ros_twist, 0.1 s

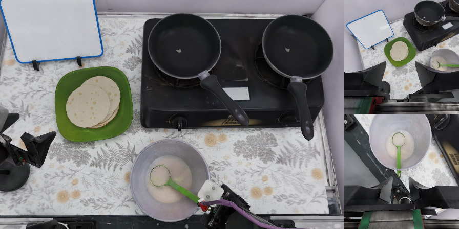R 90 -131 164, 36 53 -77, 82 -57 -1, 45. L 270 283 296, 82 -38 -43, -42 -91 0, 92. Camera 145 -3 852, 26 -3 -96, -1 -100 3

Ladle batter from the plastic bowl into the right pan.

right_twist: {linear: {x: -0.024, y: 0.014, z: -0.021}, angular: {x: 0.00, y: 0.02, z: 0.08}}
right_gripper: {position: 0.044}
left_twist: {linear: {x: 0.000, y: 0.000, z: 0.000}, angular: {x: 0.00, y: 0.00, z: 0.00}}
left_gripper: {position: 0.092}
